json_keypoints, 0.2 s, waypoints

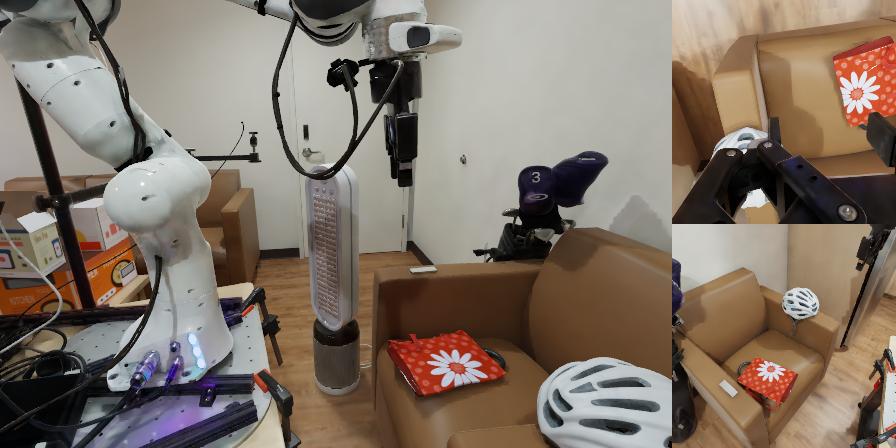R 363 -169 430, 8 -2 -100, 33 94 1, 64. Camera 100 -626 523, 30 90 -31, 95 -32 -3
{"arm": {"points": [352.8, -166.2, 549.6, 348.5, -208.4, 429.8, 376.6, -129.3, 430.3]}}

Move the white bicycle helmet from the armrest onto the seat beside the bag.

{"arm": {"points": [441.7, -249.8, 503.1, 439.3, -279.0, 382.7, 461.2, -221.2, 384.1]}}
